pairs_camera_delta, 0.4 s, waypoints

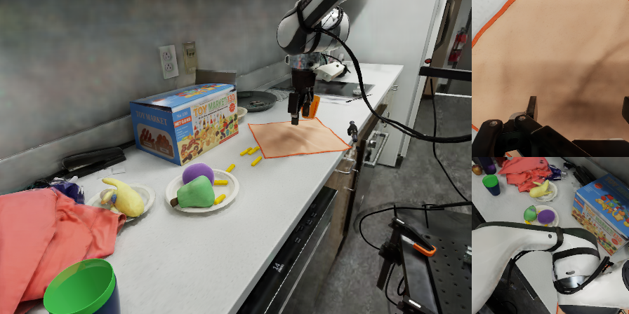R 212 -121 875, 4 88 47, -57 41 -72, 87. Camera 378, -4 -88 -47

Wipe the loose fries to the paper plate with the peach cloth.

position x=-4 y=+30 z=+39 rotation rx=+0.3 ry=-0.5 rz=+0.1
